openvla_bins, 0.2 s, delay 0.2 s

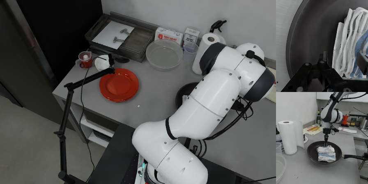R 447 75 1262, -26 50 83, -95 -27 -13, 56. Camera 1162, 0 -55 -84

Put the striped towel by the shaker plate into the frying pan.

128 119 114 128 128 128 157
